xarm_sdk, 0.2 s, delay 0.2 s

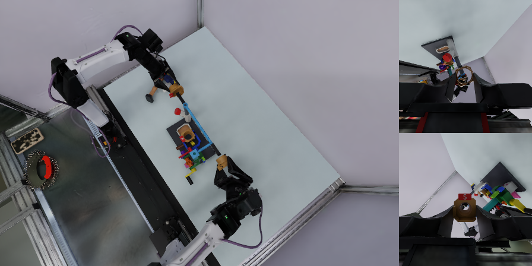R 342 -164 199, 55 66 -52, -70 2 -71, 55. L 363 240 198, 31 -50 -81, 93 -1 37, 44. Camera 217 -169 955, 15 21 -97, 81 -59 0
right.set_servo_cartesian([341.9, -163.6, 199.1, -125.9, 28.2, -58.5])
right.set_gripper_position(548)
left.set_servo_cartesian([363.4, 240.2, 198.1, 155.5, 27.7, 77.7])
left.set_gripper_position(442)

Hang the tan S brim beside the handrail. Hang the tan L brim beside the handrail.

right.set_servo_cartesian([345.2, -160.6, 196.3, -126.1, 28.2, -58.6])
right.set_gripper_position(138)
left.set_servo_cartesian([363.2, 227.9, 200.1, 155.1, 26.1, 77.7])
left.set_gripper_position(0)
